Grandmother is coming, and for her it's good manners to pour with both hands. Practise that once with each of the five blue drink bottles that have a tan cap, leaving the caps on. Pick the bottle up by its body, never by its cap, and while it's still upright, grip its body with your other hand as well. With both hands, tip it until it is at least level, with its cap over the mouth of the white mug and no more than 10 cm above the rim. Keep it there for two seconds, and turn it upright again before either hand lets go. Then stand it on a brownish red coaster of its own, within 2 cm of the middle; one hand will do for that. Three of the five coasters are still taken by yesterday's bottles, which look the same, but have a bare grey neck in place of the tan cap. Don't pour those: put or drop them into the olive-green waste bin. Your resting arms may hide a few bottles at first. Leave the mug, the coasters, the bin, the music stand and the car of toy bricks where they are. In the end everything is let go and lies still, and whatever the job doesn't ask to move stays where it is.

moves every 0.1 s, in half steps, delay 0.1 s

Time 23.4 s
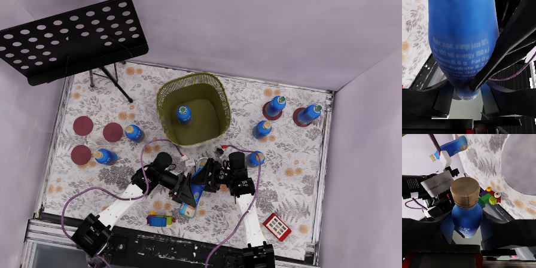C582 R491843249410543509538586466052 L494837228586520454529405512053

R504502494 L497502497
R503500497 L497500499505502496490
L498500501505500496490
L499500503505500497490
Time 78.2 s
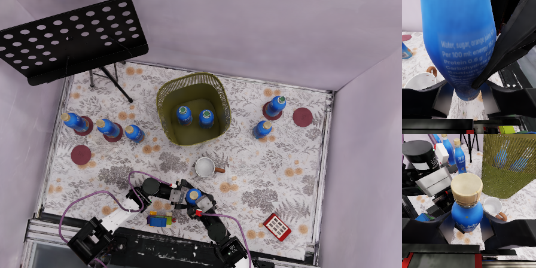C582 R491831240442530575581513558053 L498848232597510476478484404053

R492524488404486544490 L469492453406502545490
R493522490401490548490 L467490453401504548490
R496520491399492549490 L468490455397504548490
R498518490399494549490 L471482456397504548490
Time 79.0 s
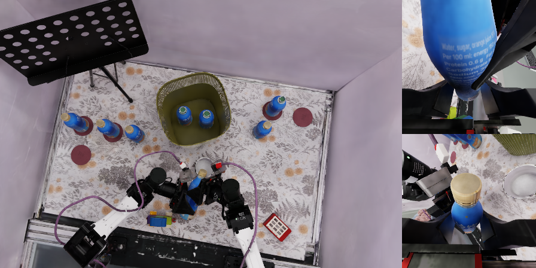C582 R492837244423551539562575524053 L494844226592523467501416445052

R510520493393502545490 L483454473391506541490
R510522493397502539490 L485454476399508538490
R512522492401504535490 L486452480403508534490
R510522489420504526490 L490458478427510523490
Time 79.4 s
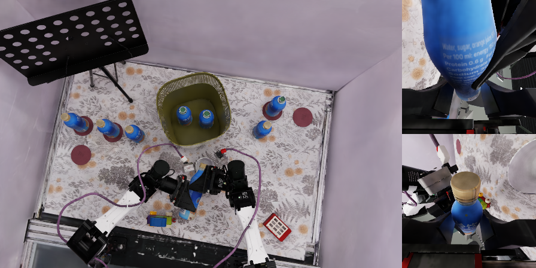C582 R492840247413546516545589488053 L494840227589523461520403489052

R508526488435504517490 L491464476445512514490
R506526484455504508490 L489474472464512508490
R506524484465506501490 L490478474477512502490
R507522486471506498490 L490478474482512499490
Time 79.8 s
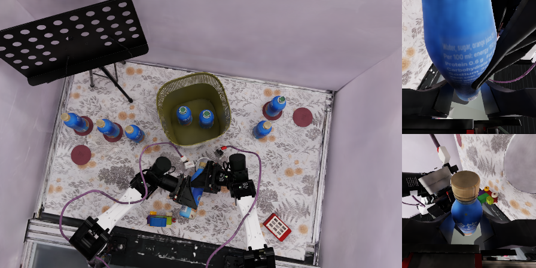C582 R492842247410543509539588475053 L495839228588523459527404504052

R509520485472506497490 L490478474484512499490
R509520487472506497490 L490478474484514499490
R509520487472506497490 L490478474484514499490
R509520487472506497490 L490478474484514499490
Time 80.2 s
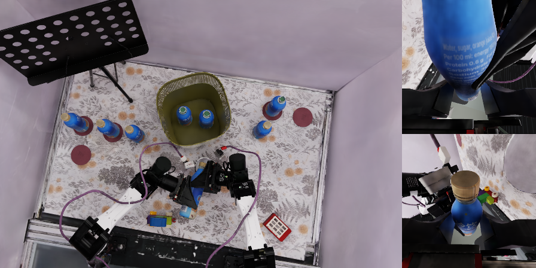C582 R492842247410543509539588475053 L495839228588523459527404504052

R509520487472506497490 L490480474484512499490
R509522487474506497490 L491482476486512498490
R508522488479504497490 L492484477490512498490
R508522490483504497490 L493488479494510496490
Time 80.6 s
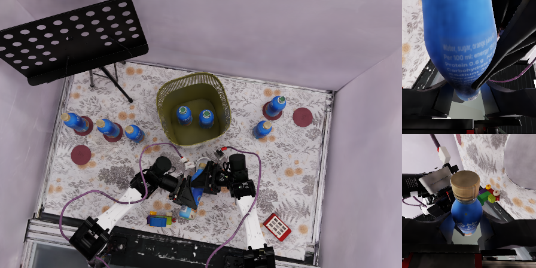C582 R491842246410542508538587470053 L494837227588522457528405509052

R507520492487504495490 L493490481497510495490
R508520494490504493490 L494492483499510494490
R507520497491504495490 L493494485501508493490
R507520497493504494490 L493494485503508492490
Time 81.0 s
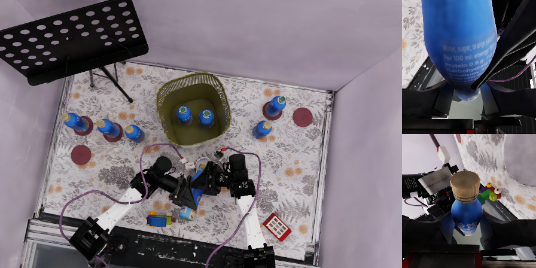C582 R491842246409542506538587467053 L494837226587521456529405512052

R508520498493504494490 L493494485503508492490
R508520498493504494490 L493494485504508494490
R507518492494500496490 L500498496503502497490
R507518486496498495490 L504500505504496500490
R508518490496498495490 L503500501503498501490
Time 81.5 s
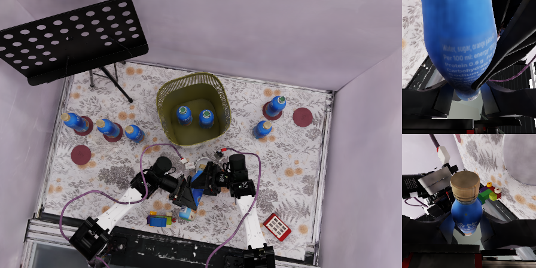C582 R491842245409542506538586466053 L494837226587521455530405513052

R507520492497500495490 L499498498504502498490
R508520494497500495490
R508520494497500495490
R508520494497500495490
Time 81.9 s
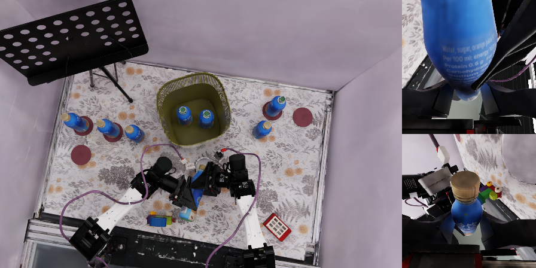C582 R491842245409542505538586466053 L494837226587521455530406513052

R509520496499500494490
R509520496499500494490
R507518497
R505526496512502488490 L497510495516500492490
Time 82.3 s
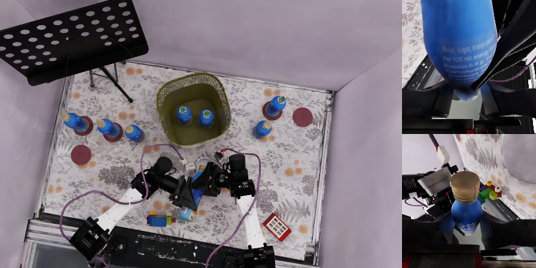C582 R491842245409542505538586465053 L494837225586522454531406513052

R502534495526504479490 L496520486530502488490
R504524500549508473490 L496526486554504479490
R506510508572512465490 L498528490576506469490
R508488516591514458490 L501520502594504461490
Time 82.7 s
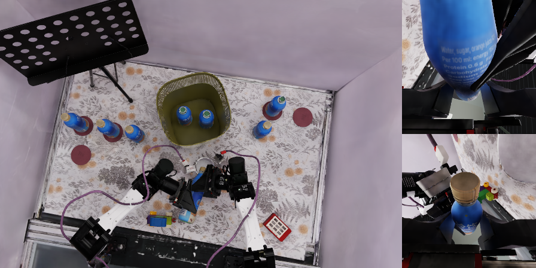C582 R492845243411545508541587472053 L494841223585524454528404503052

R507472521603516457490 L503514512605502456490
R509464520607516455490 L505508520610500451490
R508460518610514456490 L507508525612498451490
R508458518610514456490 L511504534611496449490
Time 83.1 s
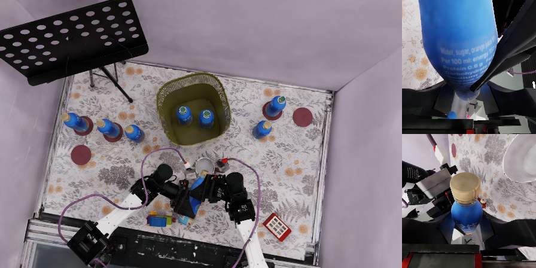C582 R493841241423552536558581508053 L494846221587526459508409458052

R508452516610514456490 L513500542613496448490
R509446514611514455490 L516498550610496447490
R508438512613514454490 L517498556610494447490
R504436505611512455490 L517494560607494446490
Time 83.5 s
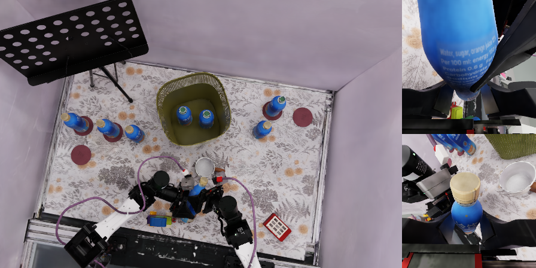C582 R493838239434547558572561533053 L495849223590525465491432428052

R502430499610510456490 L514488564606492444490
R498432490603506461490 L511484561597492448490
R492438482595500463490 L507482558590490452490
R485456478572494471490 L506480550568490462490
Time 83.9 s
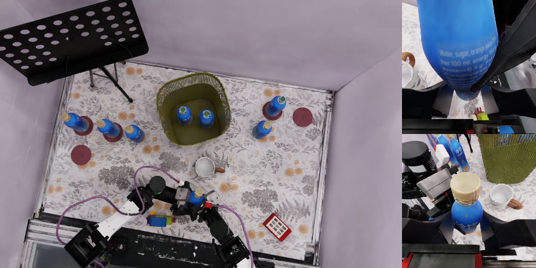C582 R492834236446529579584522550053 L497851227594518471476475406052

R482472475551488476490 L505478544550492470490
R485468487534488487490 L506474541532490479490
R484460494525486493490 L507470539521488484490
R483464492518484496514 L503472536516488486490
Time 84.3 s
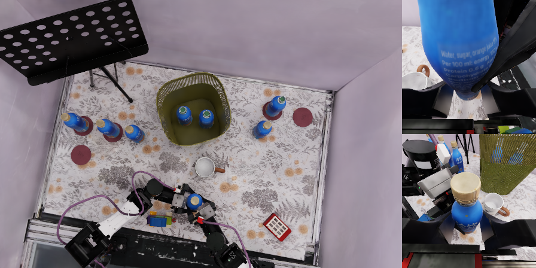C582 R491832235448522583585507552053 L498850229595515472473492404052

R483464492517484499505 L503474536514488487490
R480466490516484497522 L503474534512488488490
R480468490512486503513 L505474540514486487490
R496486473504490500512 L506472541514484487490
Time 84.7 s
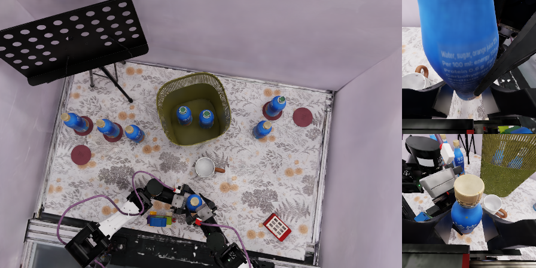C582 R491832235447522582584501555073 L497850227594514469471491405052

R510506456496492495500 L508472545516482486490
R529498429494490496500 L508472545516482486490
R546488413493488499500 L507474543516482486490
R547488416496484502513 L489472547516478486490
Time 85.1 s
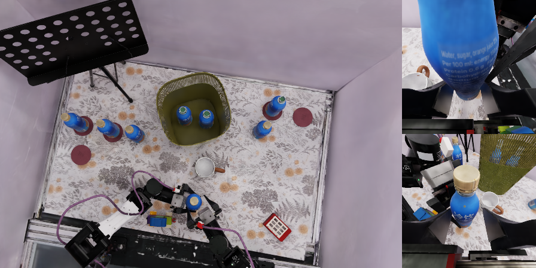C582 R497830230447523582584500554074 L497849230595514473474493404052

R544494429497480503513 L468474550513474490490
R564510481499488503509 L427484551509468491490
R585514527502494504500 L394488547507462492490
R609490578511510504500 L361486542506458493490
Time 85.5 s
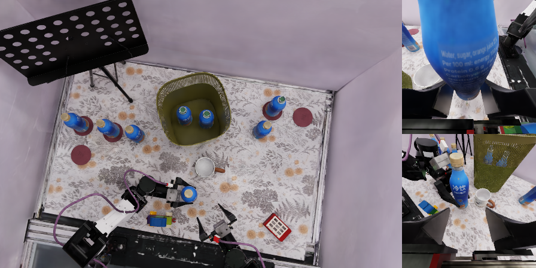C582 R512827228452520586587500549086 L488851238598514488489494401052

R610454604524516504500 L347486540506456495490
R601448627530522504500 L339488543506454495490
R599444648533530500500 L337496542505452496490
R595448657533534500500 L338506540503454497490
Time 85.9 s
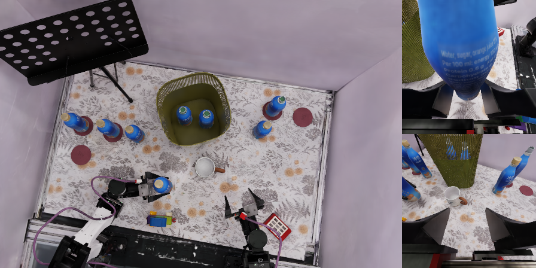C582 R537833246476524594597500525086 L462849249598512519519497402052

R593446662535536499500 L341512538502454499490
R593450664533538500500 L341508547506454499490
R597452662531540501500 L342500558511454499490
R586448652531536501500 L333488568516450501490
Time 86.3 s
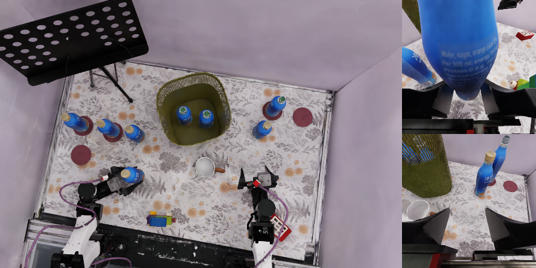C582 R554841270497528596600497504086 L433850260586510550550497414052

R574452640529532500500 L327478578520446506490
R538452606525518502500 L322482578519444507490
R512452578523508502500 L318482582518442509490
R486458535520498504500 L316488579518442509490
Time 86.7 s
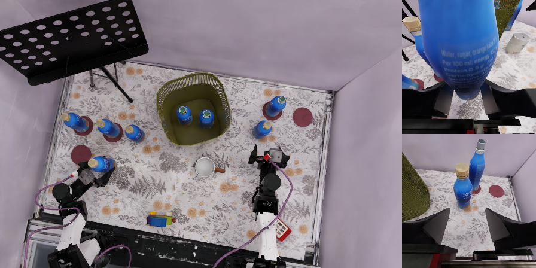C582 R564845287513527595599494489086 L404850272564509576576499436052

R474466510516494506500 L314496575515440509490
R470464503516492506500 L336504565517448508490
R470464503516492506500 L356508556517454508490
R473464504516492506500 L421536530511472506490
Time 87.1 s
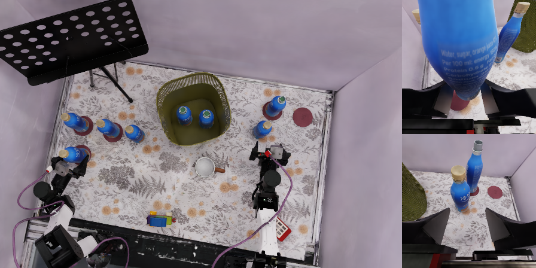C582 R565845288514527595599494487086 L380855280542509590591500458052

R473464504516492506500 L472564506505486502490
R473464504516492506500 L504562500503498501490
R473464504516492506500 L518558496499504498490
R473466504514492507500 L515526500
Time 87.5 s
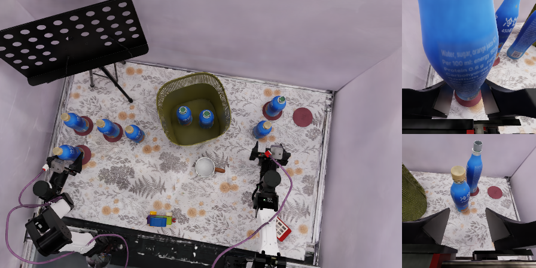C582 R565845288514526596599494487086 L373867282534511593594497466052

R475468503511492506500 L513498500507504506490
R481472502511492504500 L512486501510502507490
R487482501505494502500 L512486501509502505490
R494496501 L511488499507502506490
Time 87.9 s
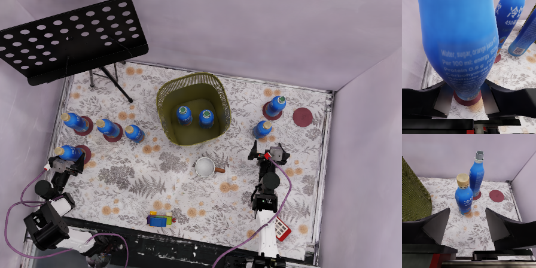C582 R563840288511519597599497489086 L373869282534511593594497466052

R497508499 L513492499503502503490
R499508498 L512496497
R500508500 L512498497
R502508499 L506496499
